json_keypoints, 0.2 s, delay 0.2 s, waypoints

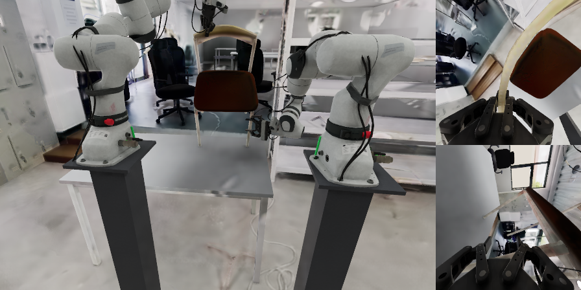R 695 -78 959, 39 92 -6, 8 3 100, 67. L 782 193 1490, 44 21 -87, -64 -61 -46, 18. Camera -756 -96 1476, 90 13 -42, 14 -99 0
{"right": {"points": [647.6, -188.0, 966.3, 691.1, -79.3, 915.7, 698.4, -76.6, 1001.9]}, "left": {"points": [729.2, 168.4, 1594.9, 769.6, 181.5, 1481.1, 793.9, 204.9, 1498.8]}}

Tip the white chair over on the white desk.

{"right": {"points": [652.2, -185.0, 969.4, 696.6, -76.0, 920.3, 702.4, -73.7, 1006.1]}, "left": {"points": [729.8, 171.4, 1594.2, 775.7, 190.1, 1484.5, 788.7, 202.5, 1493.9]}}
